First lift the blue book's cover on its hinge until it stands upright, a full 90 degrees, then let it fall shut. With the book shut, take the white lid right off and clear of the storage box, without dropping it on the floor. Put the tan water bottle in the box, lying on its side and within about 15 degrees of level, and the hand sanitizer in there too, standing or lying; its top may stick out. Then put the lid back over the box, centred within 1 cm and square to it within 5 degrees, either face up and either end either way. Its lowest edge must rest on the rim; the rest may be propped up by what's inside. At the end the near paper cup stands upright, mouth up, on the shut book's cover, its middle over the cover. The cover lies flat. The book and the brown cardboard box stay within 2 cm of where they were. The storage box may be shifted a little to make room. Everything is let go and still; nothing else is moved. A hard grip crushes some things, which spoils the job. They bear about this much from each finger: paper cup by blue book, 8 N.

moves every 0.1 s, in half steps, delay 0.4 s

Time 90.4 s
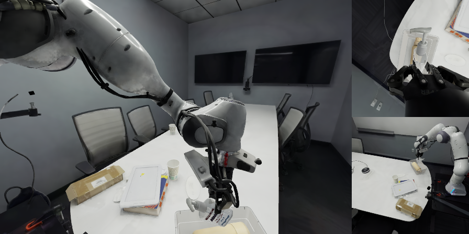C517 R530607339493600497477501597036e432483323

R566526478502514482490
R559522482503512484490
R552520486501510485490
R547516488502508487490e516526505
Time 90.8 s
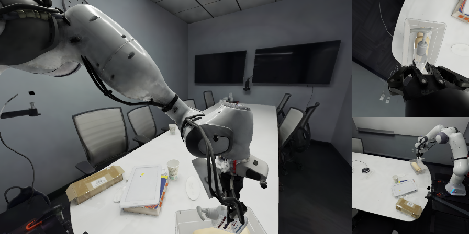C517 R539610334502600499486501599036e434486322

R541514490502506489490
R537514492501506489490
R535514492501504489490
R533514493499504490490
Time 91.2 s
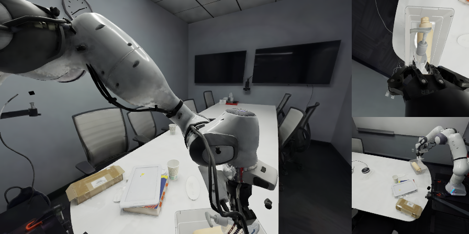C517 R546612331508600500493501600036e437489322

R530514494499504492490
R526512495500502494490
R521510499500502494490
R519508500
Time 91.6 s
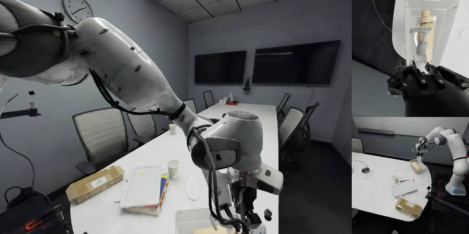C517 R549613330512599500496500600036e438490322

R516508499
R516508499
R512508498
R508508499
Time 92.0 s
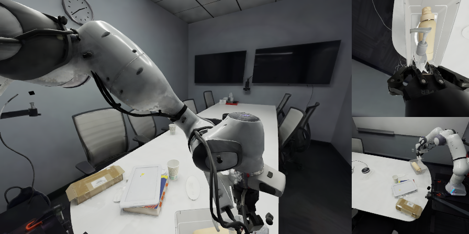C517 R551613329513599500497500600036e439492322

R504504499
hold
hold
hold
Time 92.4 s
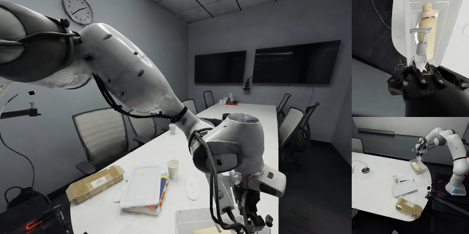C517 R552614329515599500498500600036e439492322

hold
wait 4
R495518504500496500490
R493538504
R493568504500494500490
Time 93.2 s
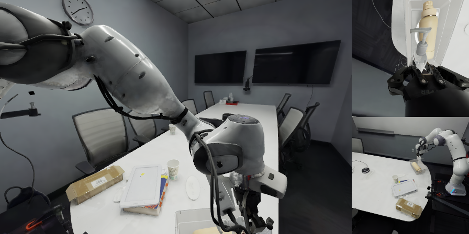C517 R553614329515599500498501600036e440493322

R493592504500494500490
R495578504500494500490
R499580503502494499490
R505578503502494499490
R508558504502494499490
R510558503502494499490
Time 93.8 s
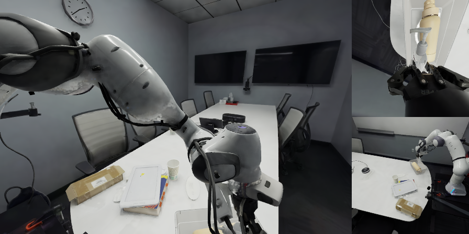C517 R552622329515599499498501600036e441497323

R510556505502494499490
R511554507501494497490
R510548505501494497490
R510542505501494497490
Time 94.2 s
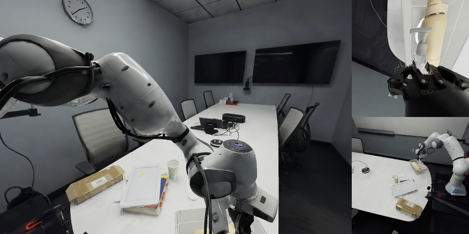C517 R550633329514599499498501600036e444502323

R510536505502494499490
R510530505502494499490
R508526506502494499490
R508524506502494499490
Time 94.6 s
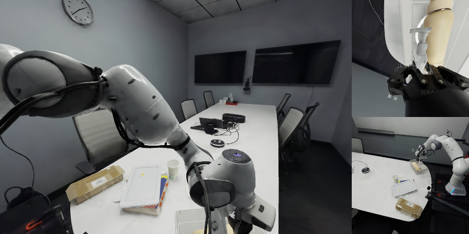C517 R551640329515599499498501600036e446507323

R506524506501494497490
R506524504501494497490
R506518504502494499490
R506514504502494499490
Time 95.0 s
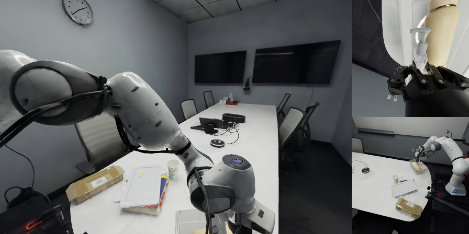C517 R551644329514599499498501600036e448511323

R506508504502494499490
R506506504502494499490
R504506505502494499490
R504506505502494499490
